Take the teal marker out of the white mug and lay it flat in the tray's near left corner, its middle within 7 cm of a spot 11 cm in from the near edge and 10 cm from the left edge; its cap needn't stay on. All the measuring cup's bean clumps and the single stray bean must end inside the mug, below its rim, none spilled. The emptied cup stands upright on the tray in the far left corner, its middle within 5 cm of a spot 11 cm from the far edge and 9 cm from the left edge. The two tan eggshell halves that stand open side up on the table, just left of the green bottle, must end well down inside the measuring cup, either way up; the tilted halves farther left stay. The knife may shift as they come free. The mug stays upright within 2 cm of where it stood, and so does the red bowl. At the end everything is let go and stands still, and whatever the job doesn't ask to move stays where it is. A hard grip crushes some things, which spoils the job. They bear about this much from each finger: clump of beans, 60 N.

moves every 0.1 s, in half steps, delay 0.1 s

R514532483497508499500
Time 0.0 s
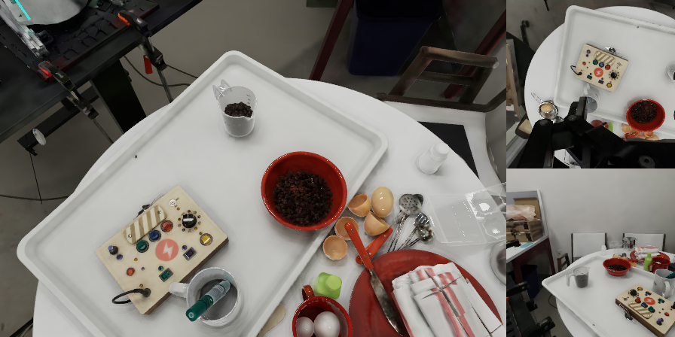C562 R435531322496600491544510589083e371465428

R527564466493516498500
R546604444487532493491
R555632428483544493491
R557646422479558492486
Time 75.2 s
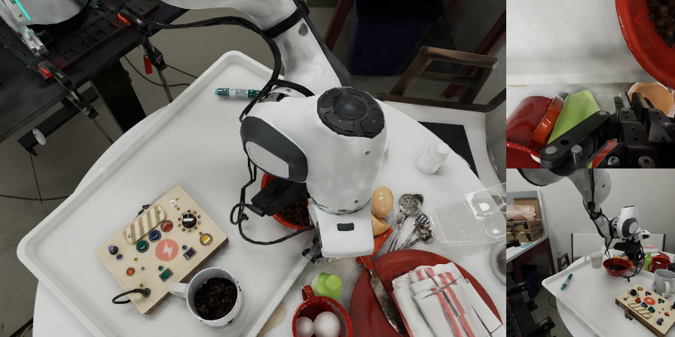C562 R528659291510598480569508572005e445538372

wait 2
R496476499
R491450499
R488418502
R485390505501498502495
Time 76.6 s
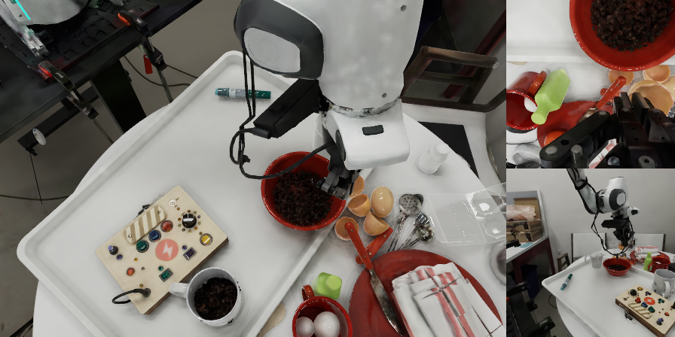C562 R530628311512598484562505578005e441507382

R493478567505496503495
R500482569504496501495
R506482580504494499495
R509482562
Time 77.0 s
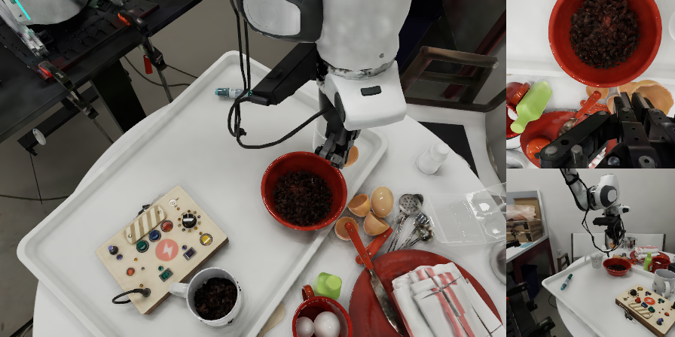C562 R530626323511599487559504581005e439500387

R512486565
R515490569501498497495
R516494579501498497495
R516494558
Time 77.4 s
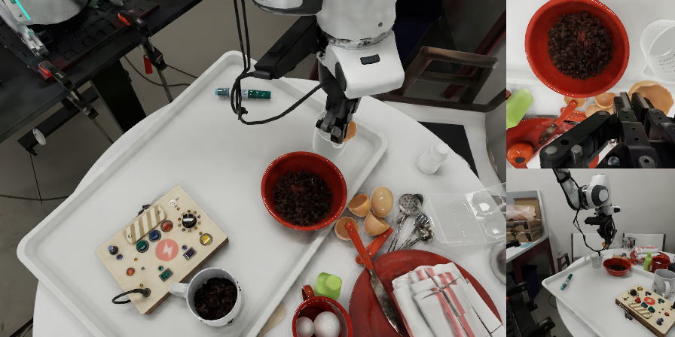C562 R530626335511599489556503583005e439497391

R516504558499498498495
R516512560
R517516555499500498495
R516530539
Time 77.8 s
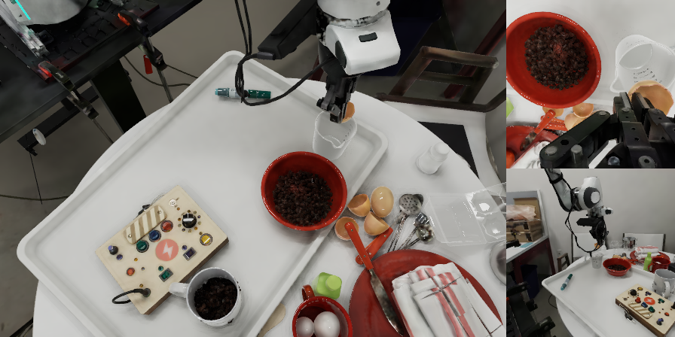C562 R531628346511599491554502584005e440495395

R516542518
R516556499
R517570486
R520556483
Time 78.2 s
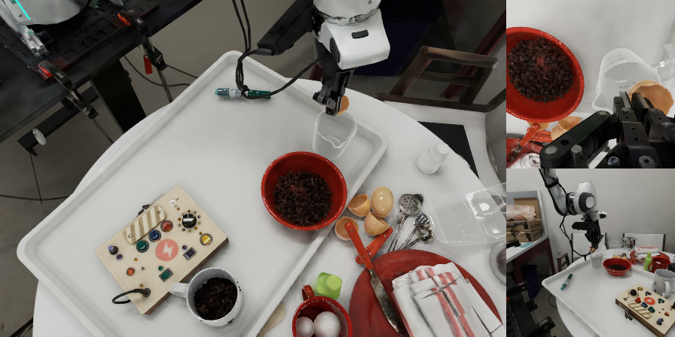C562 R531633353511599492554501584005e441497396

R523556480
R526548477
R530544476
R532534473
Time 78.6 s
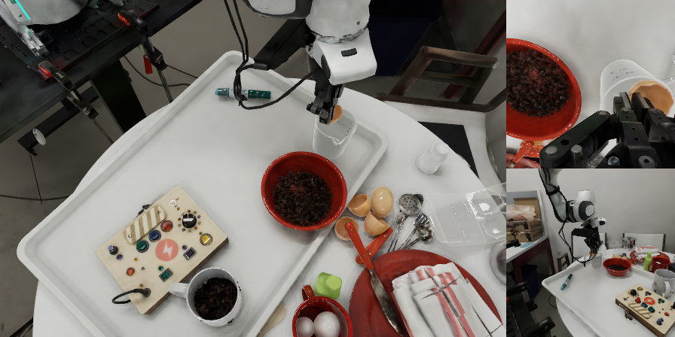C562 R530641354510599492554501584005e444501395

R532532473
R532530473
R532528473
R532528473
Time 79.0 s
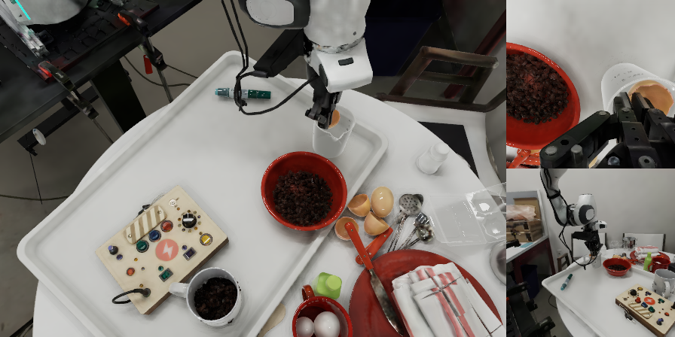C562 R530645353510599492554501584005e446503394

R532528473
R532528475
R532528475
R530522476
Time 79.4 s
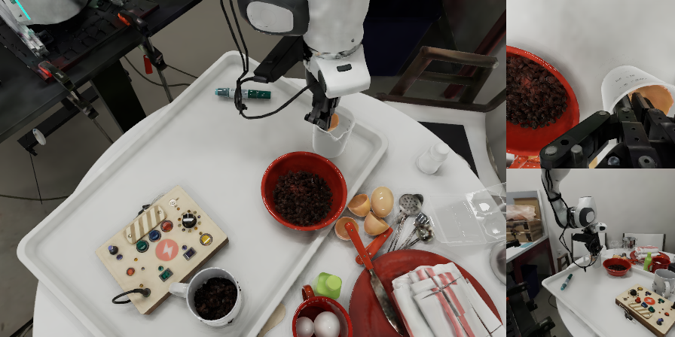C562 R530648353510599492554501584005e447505394

R530516476
R530512476
R530508476
R530508476
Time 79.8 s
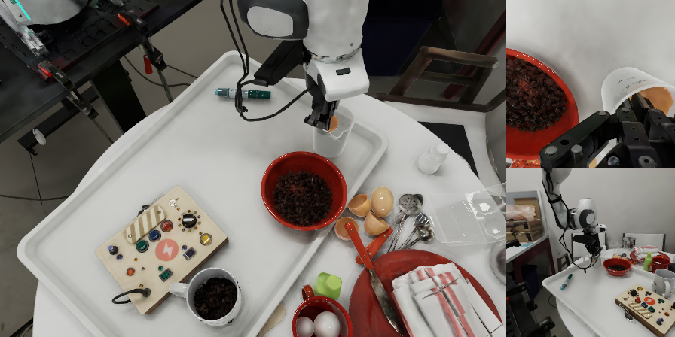C562 R530650353511599492554501584005e447507393

R526506477
R522504483
R517500488
R509498495
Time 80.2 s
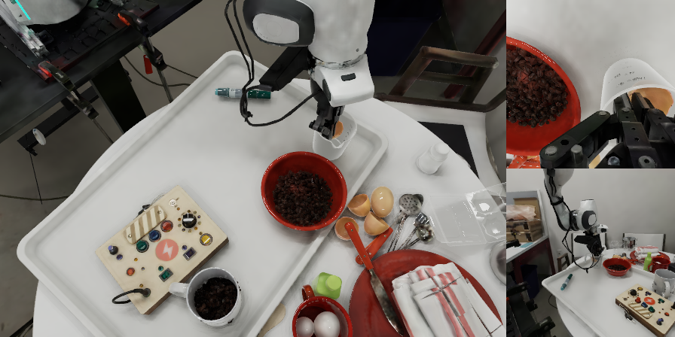C562 R533651351511599490555502584005e448509393

R504496499
R499496503
R497496503
R494496502
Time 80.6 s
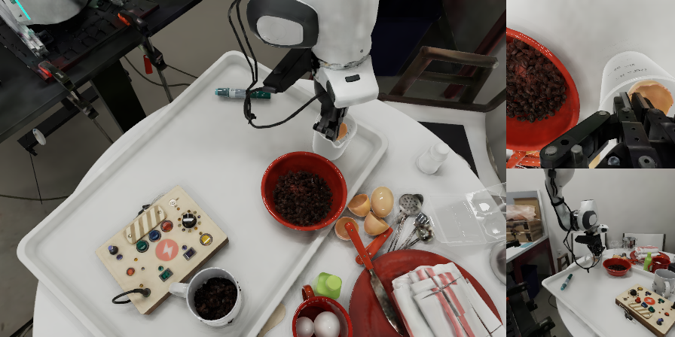C562 R534651350512599490555502584005e449510393

R494498502
R494498502
R494498502
R495498504
R495498504
R495498504
R495498504
R495498504
R494498502
R494496502
R496496501
R496496501
R496496501
R498496501
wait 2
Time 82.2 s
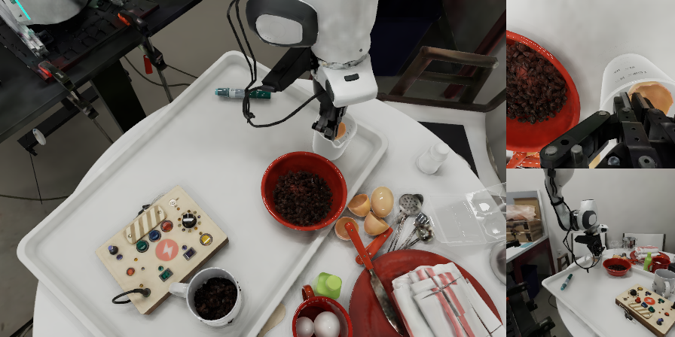C562 R534651350512599490555502584005e449509393

hold
hold
hold
R500502500500498500514
R500500500500498500506
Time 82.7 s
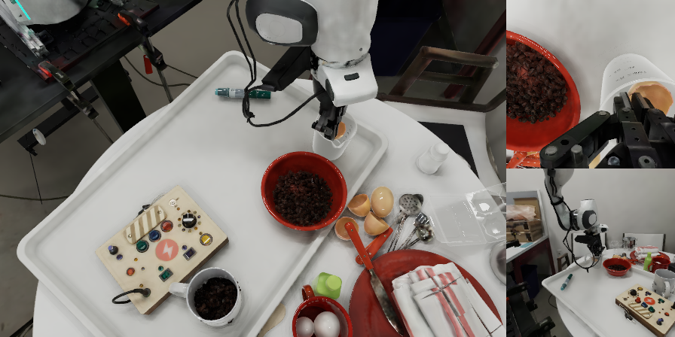C562 R533650350512599490555502584005e449509393

R500500500500498500505
hold
hold
hold
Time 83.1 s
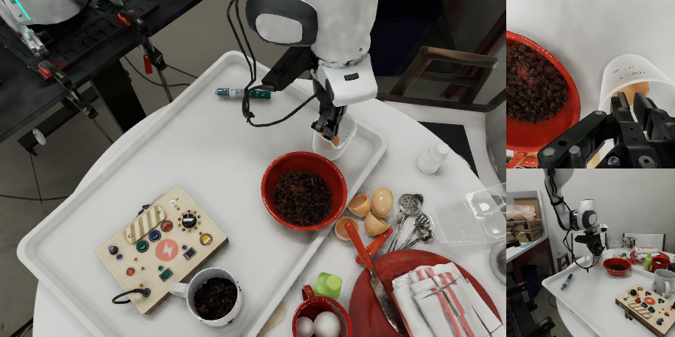C562 R533650350512599490555502584010e449509393

hold
hold
hold
hold
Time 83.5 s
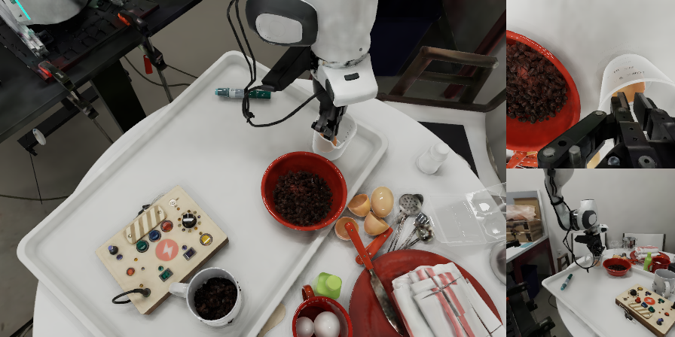C562 R533650350511599490554502584010e449509393

hold
R502474499
R502446499
R500422500
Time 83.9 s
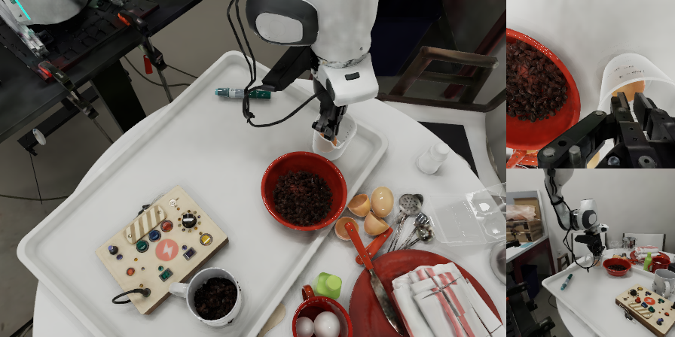C562 R534649350512599490554502584010e448508393

R496406501
R492416481502502499500
R490432459
R488462433506504500511
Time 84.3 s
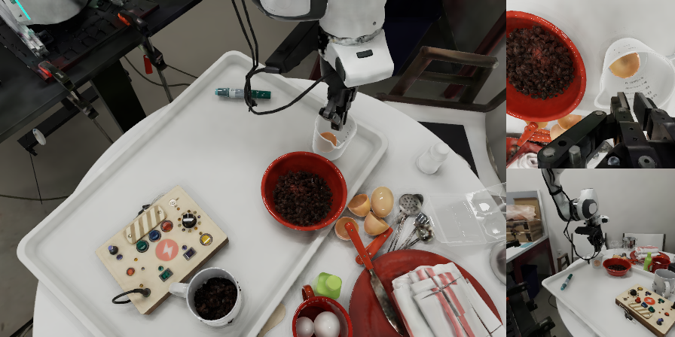C562 R535637348512599489554503584010e444502394

R489486418508506500511
R497502409508506500509
R510508432508506498500
R521516433509506495500
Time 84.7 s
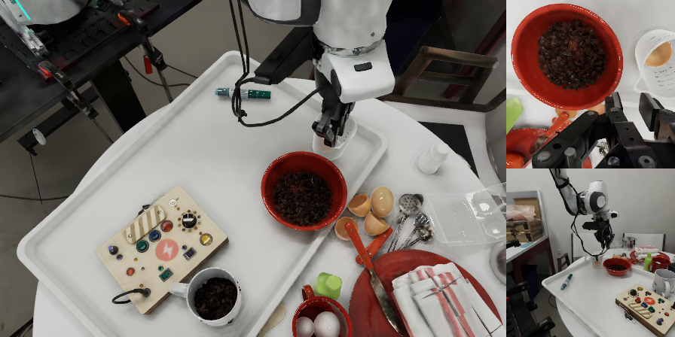C562 R529632335510599489555503583022e441500390

R527526431509506495500
R529532418511506495500
R528530429509506495500
R529534424509506495500
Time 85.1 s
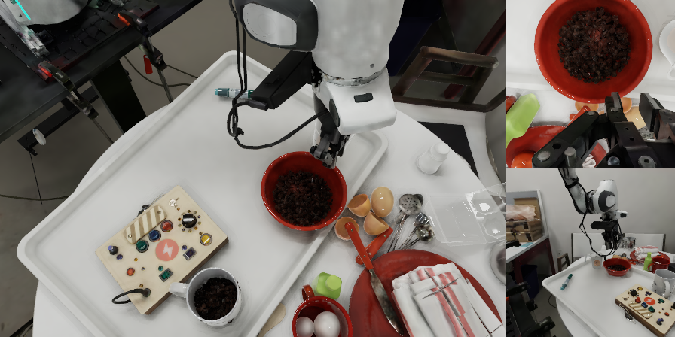C562 R528632325510599491557502582022e440503385

R530538422509506495500
R530542413511506495500
R531538430509506495500
R529546426509506495500
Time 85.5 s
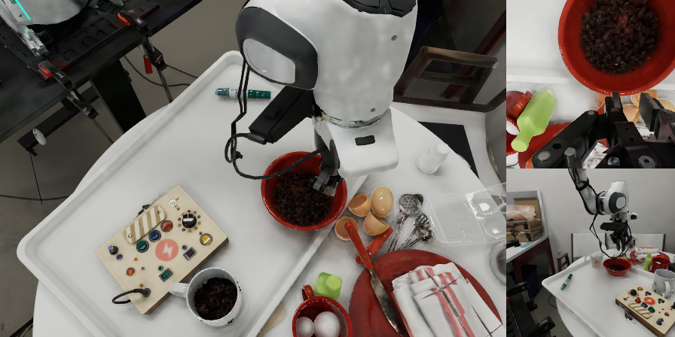C562 R528635313509599493559500581022e440510379

R531552424508506493500
R533558417508506493500
R532552434508504493500
R532566446508504493500
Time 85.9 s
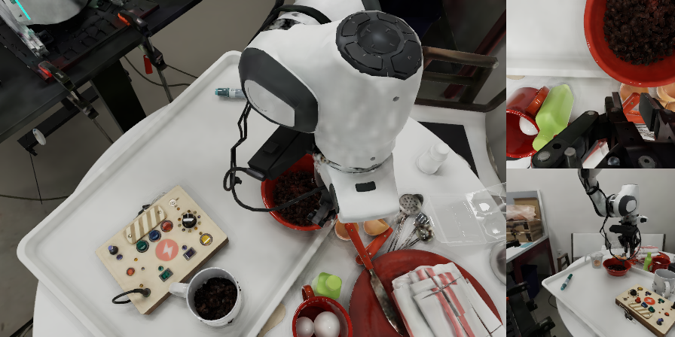C562 R527639303508600495561499580022e441519374

R533576458506504492500
R533566473506504492500
R531570484504502492500
R529568491504502492500
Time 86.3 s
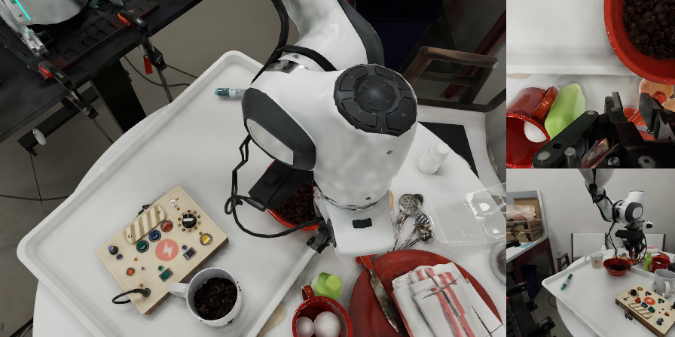C562 R528646297508600496561498579022e441529370

R528560496504502492500
R530548501504502492500
R533536506504502492500
R537526512504502492500
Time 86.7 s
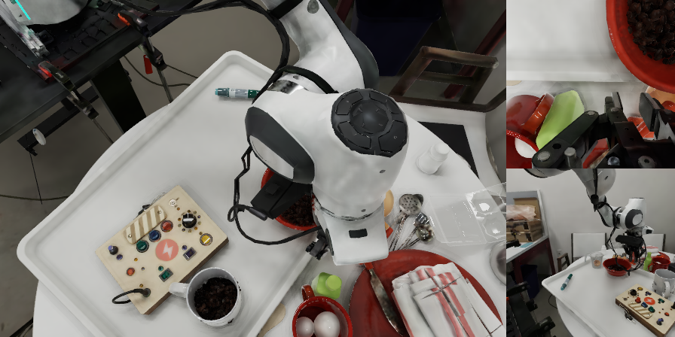C562 R528653297508600496561498579022e442535370

R538520513504502492500
R536518516502502493500
R532516515503504495500
R530518516503504495500
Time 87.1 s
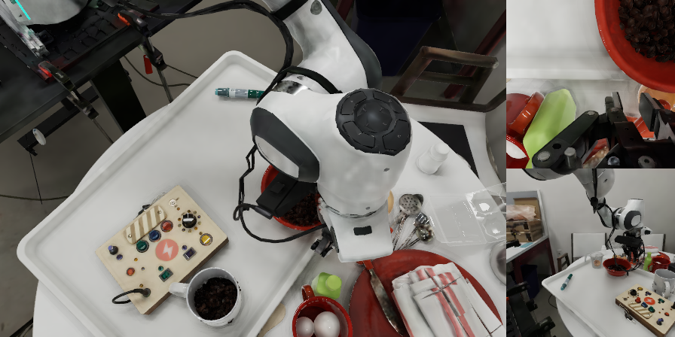C562 R531654298509600497561497580022e443536370

R530518516503504495500
R530518516503506495500
R527518513503506495500
R524518509503506495500
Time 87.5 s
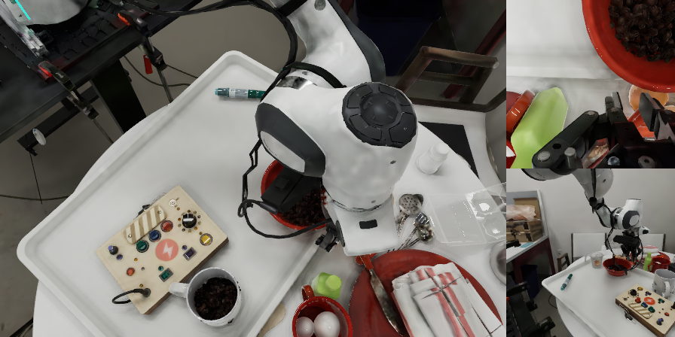C562 R532653300509600497560497580022e444536371

R521518506503508495500
R520518502503508495500
R520518502503508495500
R520518502503508495500
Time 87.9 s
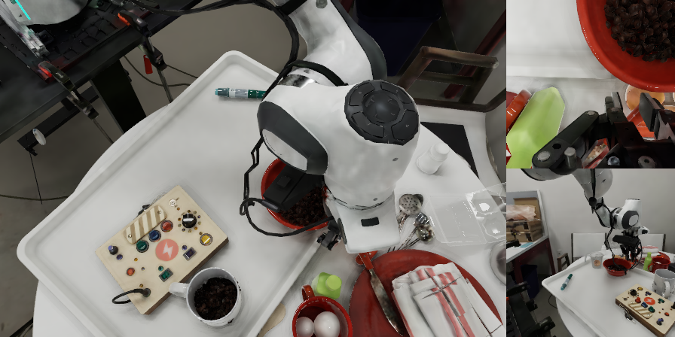C562 R533654301509600497560497580022e444537371

R517516501501506496500
R513512500
R508506498
R505500496
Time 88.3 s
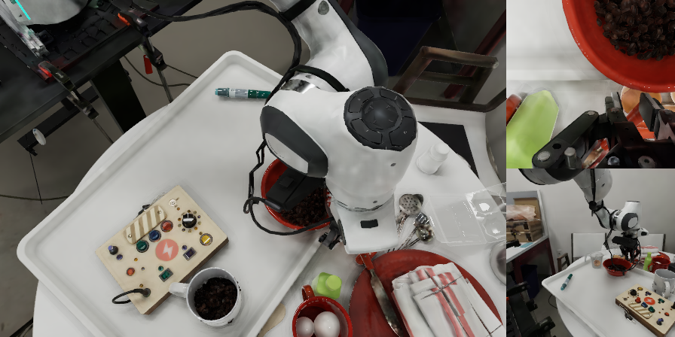C562 R535656302511599498562495578022e444539371

R501496496
R499496496
R497498497
R497498499
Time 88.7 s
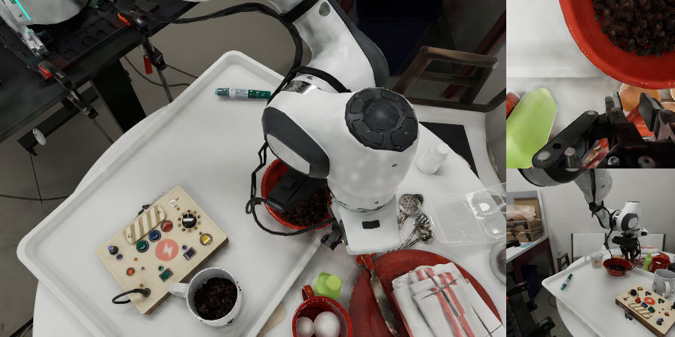C562 R536656301511599498562495578022e445540371

R496498499
R497498499
hold
hold
hold
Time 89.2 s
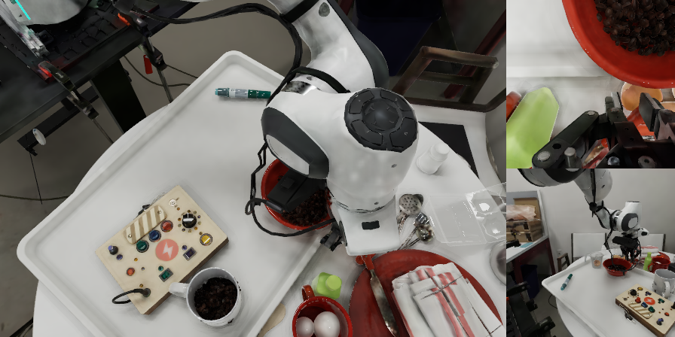C562 R535656301511599497562495578022e444540371

hold
R496504499
R494510495
R494510495
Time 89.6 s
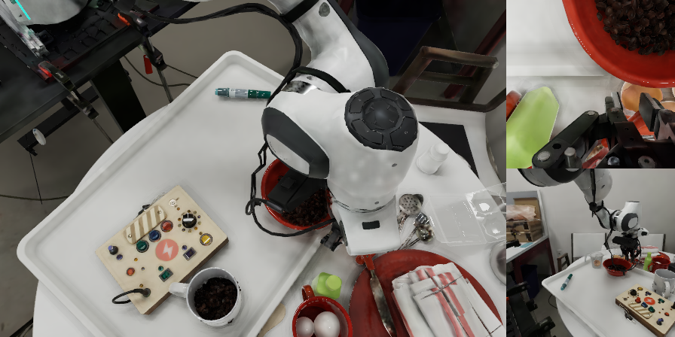C562 R535656301511599497562495578022e445540371

R497516497
R499520498
R499524498
R501520496
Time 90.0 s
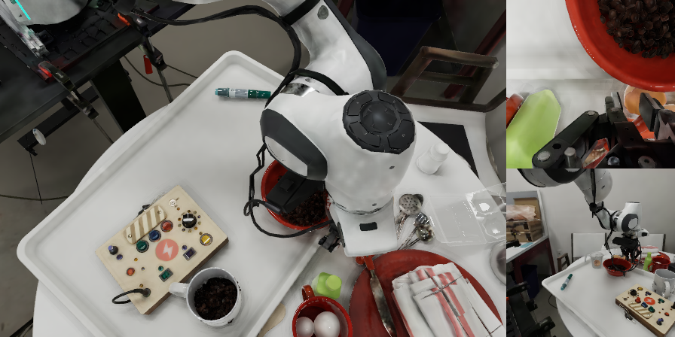C562 R535657301511599497562495578022e444541371

R505516494
R506510494
R508506493
R508506491
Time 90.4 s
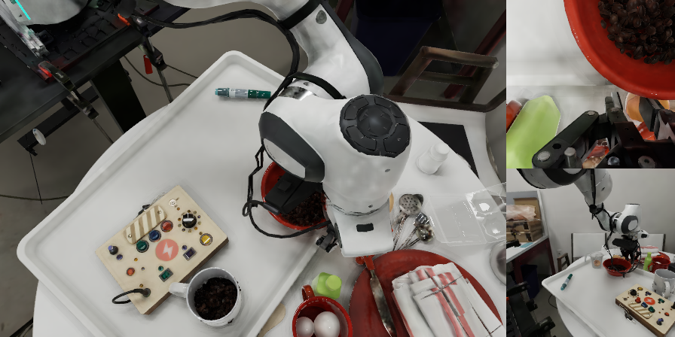C562 R534659301510599497562495578022e445542371

R506506494
R505506494
R503506497
R501502497
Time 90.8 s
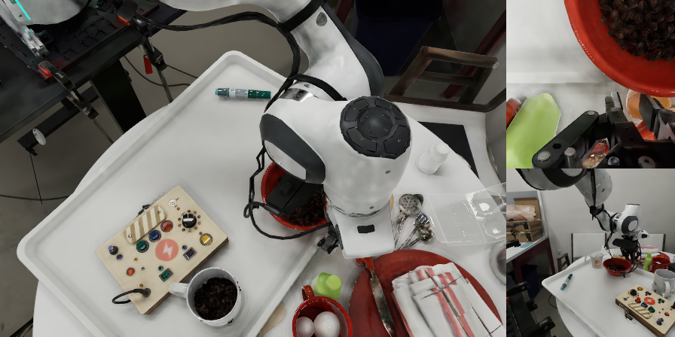C562 R535659300511599497563495578022e445543371

hold
hold
hold
hold
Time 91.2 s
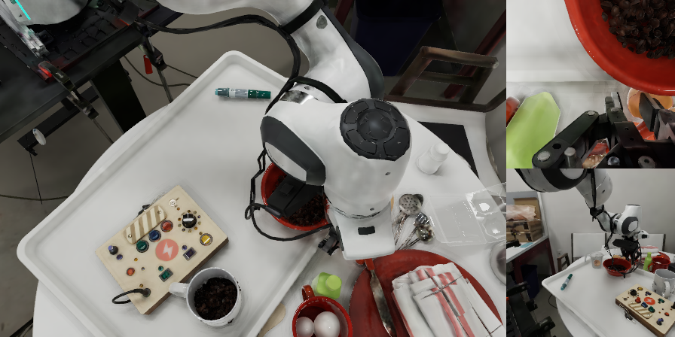C562 R535659300511599497562495578022e445544371

hold
hold
hold
R499500504
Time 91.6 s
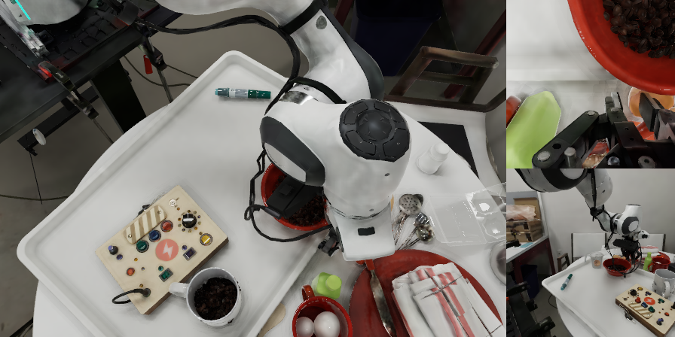C562 R535659299512599497562495578022e445544371

R499500504
R499500504
R499500504503500501478
R499500504503500501478
R501498502503500501481
R502498499502500499490
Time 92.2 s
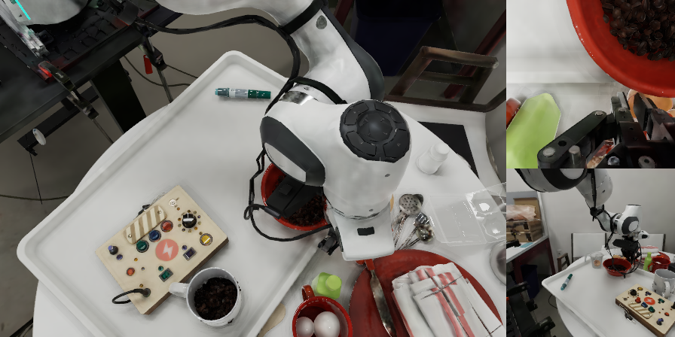C562 R535659300511599497562495578007e444544371

hold
hold
hold
hold
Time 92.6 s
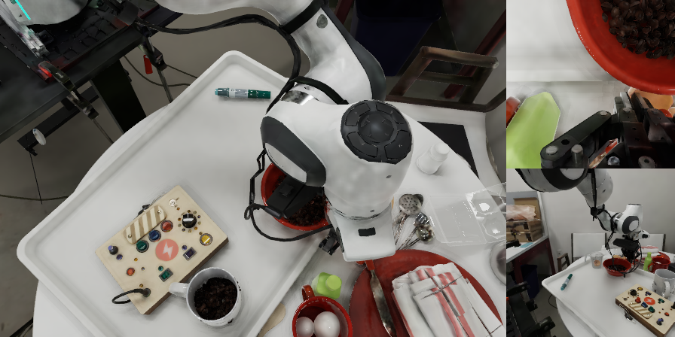C562 R535659300511599498562494578004e444544371

hold
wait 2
R491500486494500502496
R480500470490500501496
R473496460488500502497
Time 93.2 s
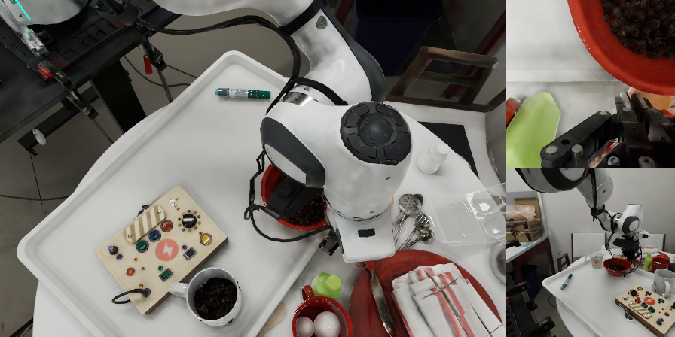C562 R535659300511599498562494578004e444544371

R469492453485500500497
R477466467485500500497
R485440486488500502497
R490402509490498503497
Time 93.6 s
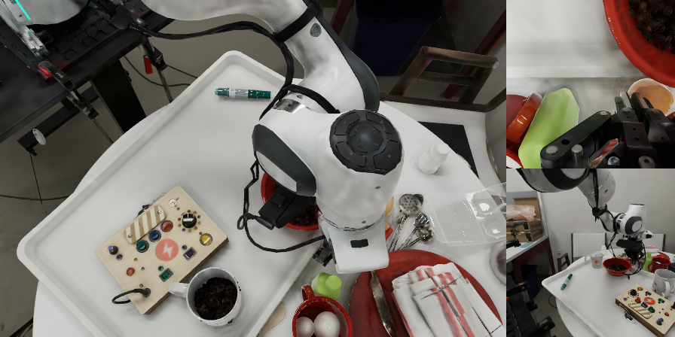C562 R532658295512599495563496578004e443543370

R491370526492498502497
R486354557492496502497
R480352586495494504497
R474380604495496504497
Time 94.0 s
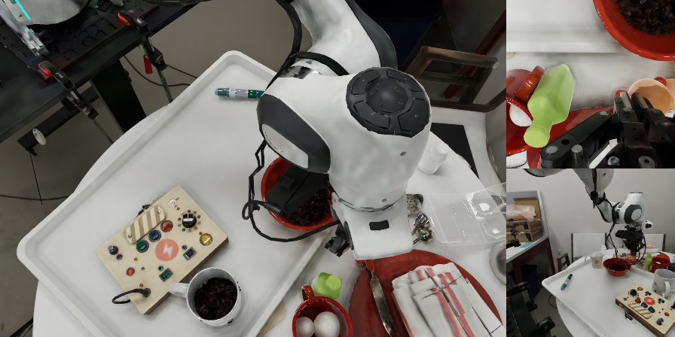C562 R535643297513599494561497579004e443531372

R468408613495496504497
R465432611
R462456587
R463466585494500502497
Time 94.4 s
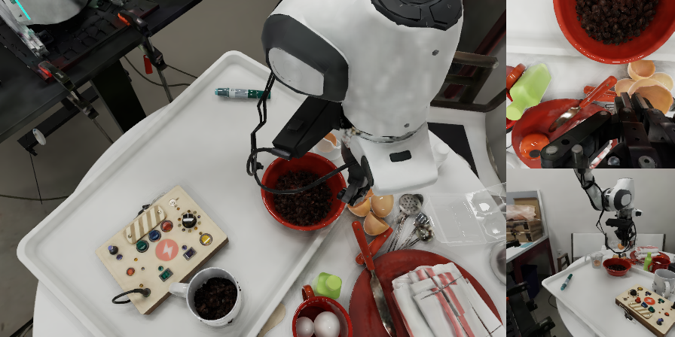C562 R537630311513599495557497582004e442514378

R465470584494500500497
R470468591494500500497
R472470578494502500497
R475474583493500498497
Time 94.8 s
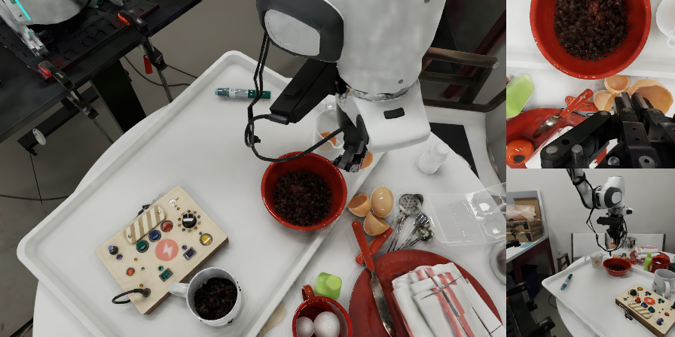C562 R536628323513599496555496583004e441506383

R477480587493500498497
R475484596493500498497
R475486581493502498497
R477496580493502498497
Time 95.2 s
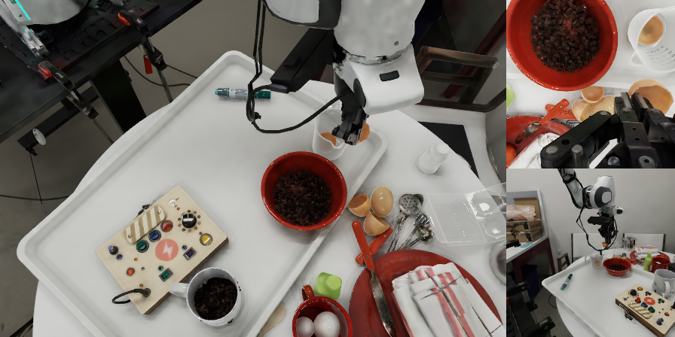C562 R536627335513599497554496584004e441501388

R476506579493502498497
R477512576493502498497
R478528557493502498497
R478540536493502498497
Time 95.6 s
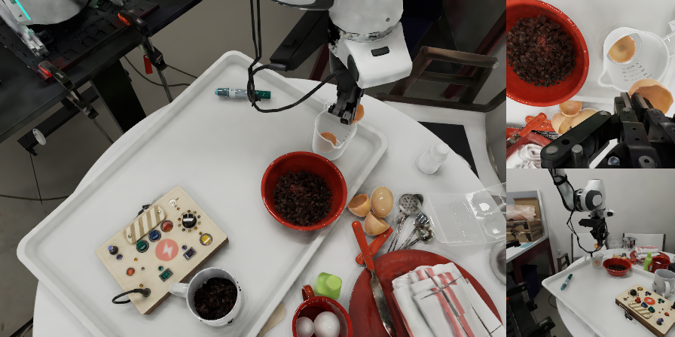C562 R536630347513599497553496585004e442500392

R479548513493504498497
R483552499491504497497
R487550493491504497497
R489534493491504497497
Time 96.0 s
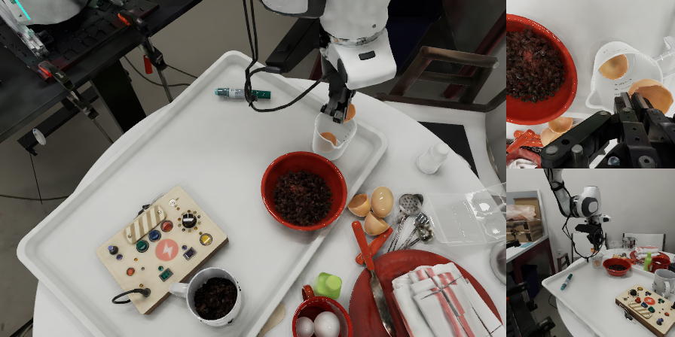C562 R535638351513599497552496585004e444501393

R491524492492504496497
R495516489492504496497
R496514489492504496497
R496514489493504498497
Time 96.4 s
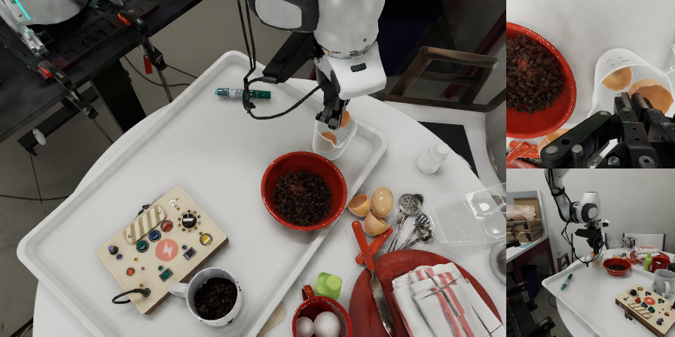C562 R534643352513599497552496585004e445504392

R498514488493504498497
R500516487492504496497
R500516485492504496497
R500512487492504496497
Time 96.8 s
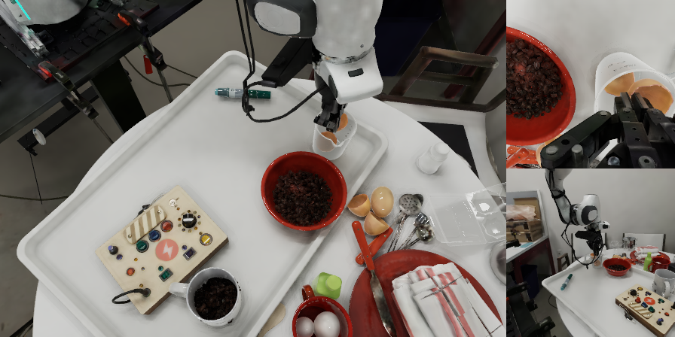C562 R534646352512599497552496585004e446506392

R500506485492504496497
R502498487492504496497
R502496487492504496497
R500494487492504496497
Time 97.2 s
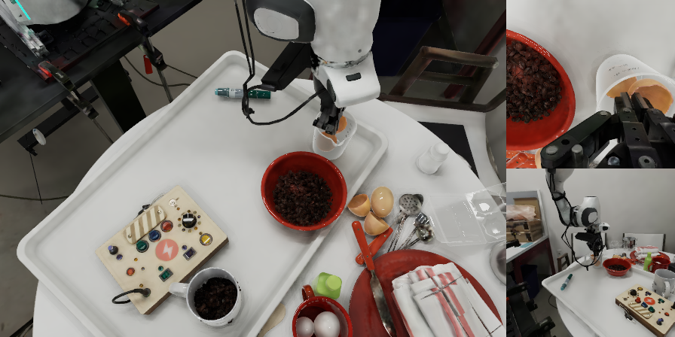C562 R534648352513599497552496585004e447507391

R500494487492504496497
R497496490493504498497
R494498495
R494500502
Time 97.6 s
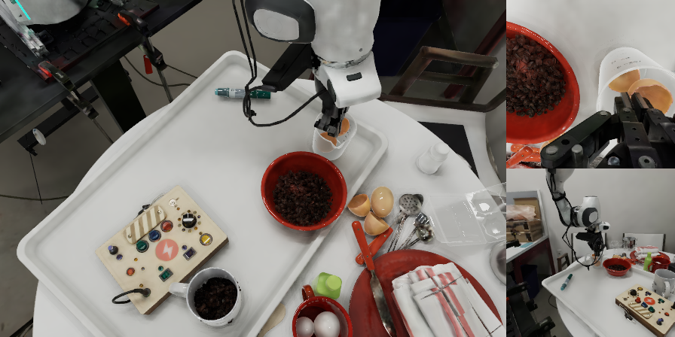C562 R534647350514599494554497584004e447507391

R493500504
R495498504
R494498502
R496496501
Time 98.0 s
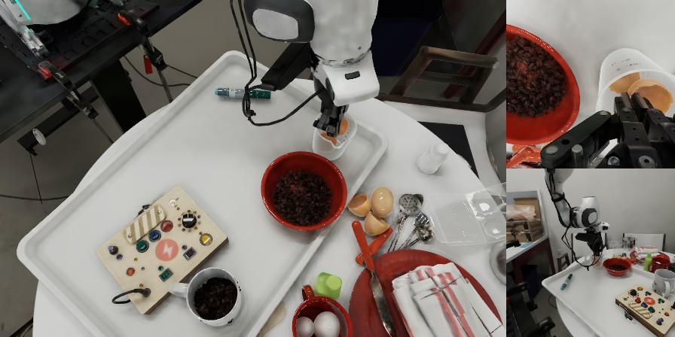C562 R534647350514599493554498584004e447507392

R496494501
R498494501
R498494501
R498494501
R498494501
R498496501
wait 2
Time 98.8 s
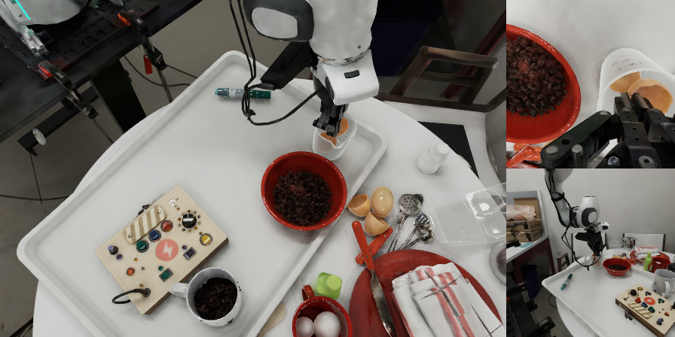C562 R534647350514599493554498584004e447507392

hold
hold
R498502501501498502514
R500500500500498500509
R500500500500498500508
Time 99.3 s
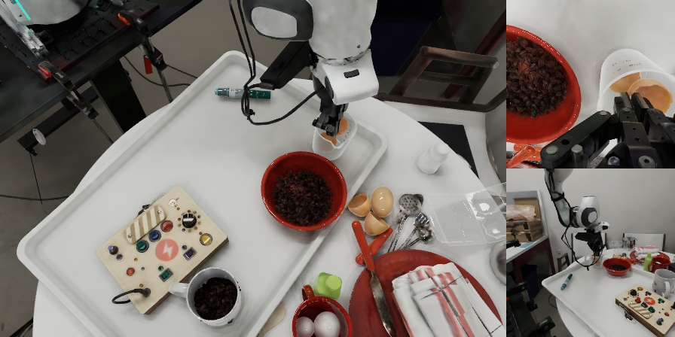C562 R534647350514599493554498584008e447507392

hold
hold
hold
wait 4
R500476500
